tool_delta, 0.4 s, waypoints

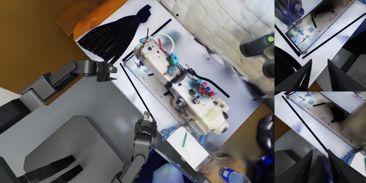R 56 908 49, 19 76 62, 98 -12 -15, 42. L -116 904 283, 66 75 5, -7 13 -99, 43. Camera 980, 0 98 21, 100 0 0

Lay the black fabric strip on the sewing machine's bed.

R538482562532471469499 L523480558464471535499
